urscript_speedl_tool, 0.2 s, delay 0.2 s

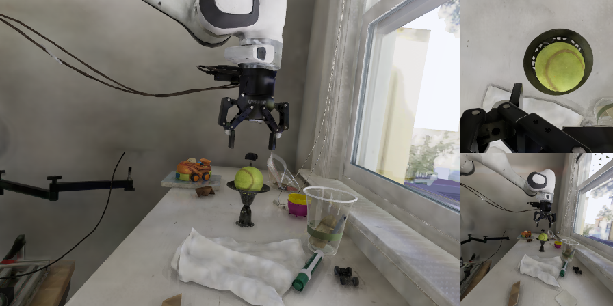R 52 73 604, 0 100 0, 97 0 24, 87. Camera 240, 1 14 99, 100 -8 0

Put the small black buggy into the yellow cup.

speedl(in_tool([-0.103, 0.043, -0.036, -0.08, 0.04, -0.13]), a=5)
rq_move(4)
